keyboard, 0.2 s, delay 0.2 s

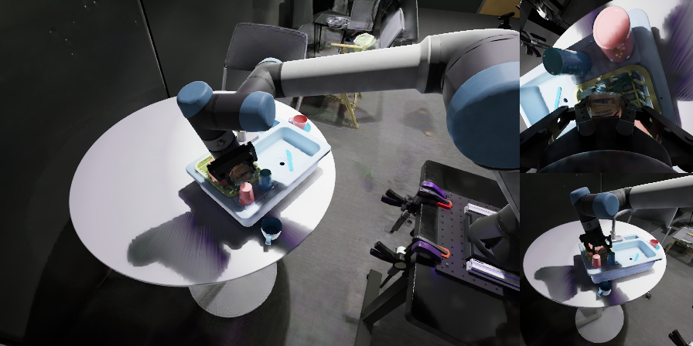R -55 559 498, 28 95 12, -87 30 -40, 59. Camera 658, 0 74 67, 100 0 0

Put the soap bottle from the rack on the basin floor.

> r6 x40
